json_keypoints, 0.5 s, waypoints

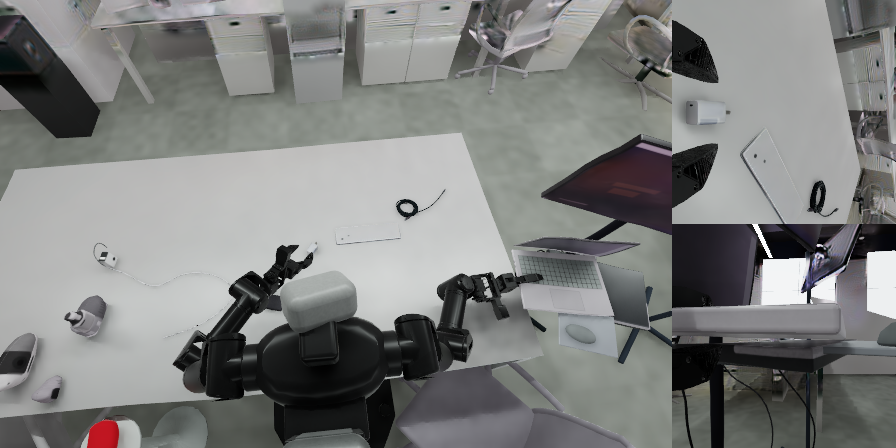R 258 -832 162, 4 -100 -2, 0 2 -100, 12. L 493 61 108, 71 -49 -50, -57 -82 0, 62. Camera -107 -37 1415, 48 -3 -88, -9 -100 -2
{"right": {"points": [252.5, -712.3, 163.8, 257.6, -832.5, 177.5, 257.7, -831.9, 145.6]}, "left": {"points": [407.1, 120.0, 167.9, 469.2, 27.3, 108.0, 515.9, 94.1, 108.3]}}

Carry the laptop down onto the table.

{"right": {"points": [253.3, -705.4, 177.7, 259.4, -824.9, 190.5, 259.5, -825.4, 170.5]}, "left": {"points": [407.1, 119.8, 168.1, 469.0, 26.8, 108.0, 516.1, 94.4, 108.4]}}
